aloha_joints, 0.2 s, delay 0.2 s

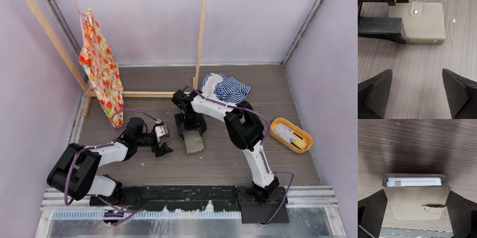R joints 42 127 97 -59 1 31, 280 -25 28, 2 1 -100, 21 -98 0, 80. L joints -25 79 21 23 45 27, 224 78 70, 22 -89 -41, -97 -24 0, 71. Camera -169 20 968, 50 1 -87, -1 -100 -2
[-0.441, 1.372, 0.359, 0.409, 0.787, 0.468, 0.81, 0.738, 2.214, 1.692, -1.025, 0.015, 0.534, 0.91]

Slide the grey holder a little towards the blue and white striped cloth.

[-0.441, 1.372, 0.359, 0.409, 0.787, 0.468, 0.81, 0.737, 2.237, 1.696, -1.033, 0.010, 0.501, 0.78]
